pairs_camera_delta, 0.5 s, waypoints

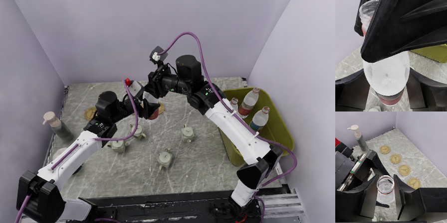R -73 -97 723, -85 -24 46, 48 -72 51, 28. L -58 -46 793, 79 -47 39, 61 66 -44, 59. Camera 955, 0 -57 -82

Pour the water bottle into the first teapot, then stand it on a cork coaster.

R: position x=+0 y=+0 z=-1 rotation rx=+0.4 ry=+0.0 rz=+0.0 grip=+18 | L: position x=+0 y=+2 z=+2 rotation rx=-0.5 ry=-0.3 rz=+0.2 grip=-5
